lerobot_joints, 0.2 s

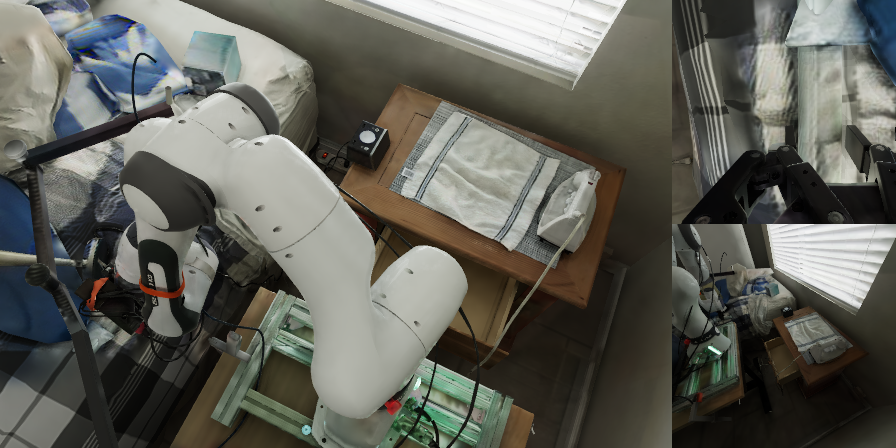R joints 73 51 12 -128 -22 198 109, -48 564 303, -22 36 -91, 15 93 33, 46. Camera -202 -3 1433, 41 17 -89, 40 -92 1
{"j1.pos": 73.3, "j2.pos": 50.8, "j3.pos": 11.7, "j4.pos": -128.2, "j5.pos": -21.8, "j6.pos": 198.4, "j7.pos": 108.7, "grip.pos": 53}

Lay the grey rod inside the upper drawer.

{"j1.pos": 74.3, "j2.pos": 52.2, "j3.pos": 10.9, "j4.pos": -126.8, "j5.pos": -21.8, "j6.pos": 198.6, "j7.pos": 108.1, "grip.pos": 44}
